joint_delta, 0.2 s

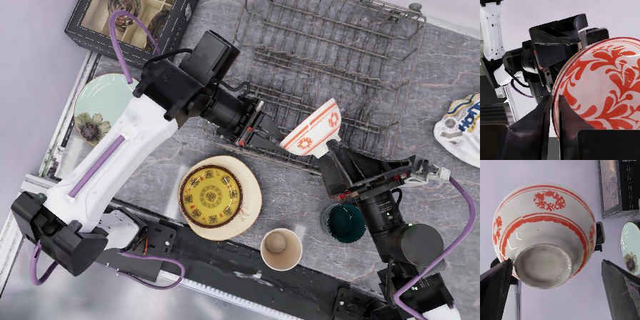R joints 39 61 38 18 1 92, 275 -34 296, 78 63 -7, -8 -1 -100, 79. L joints -18 91 84 -63 59 -101, 260 46 292, -11 -87 -48, 96 -22 17, 5. Camera 149 86 878, 11 4 -99, 32 -95 0

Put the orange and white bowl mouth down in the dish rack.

R498504509516494485499 L500500499500500500495
